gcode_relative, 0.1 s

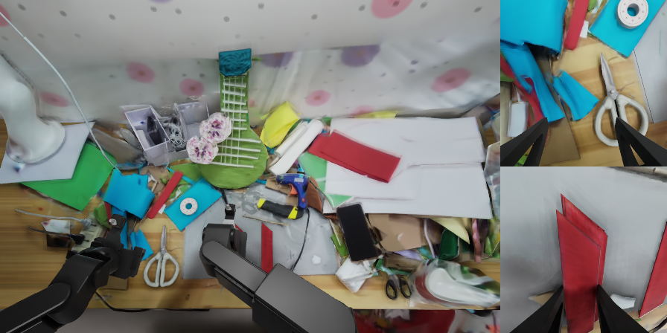R 510 -44 18, -3 -13 -99, -7 -99 13, 32. L 498 218 100, 40 -9 -91, -24 -97 0, 69. Camera 384 -88 836, 43 -1 -90, 0 -100 1

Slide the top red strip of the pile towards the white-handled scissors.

T1 G91 G1 X0.1 Y13.4 Z0.1 A0.5 B0.1 C0.2 S26.2
T2 G91 G1 X0.0 Y0.0 Z0.0 A0.0 B0.0 C0.0 S69.9
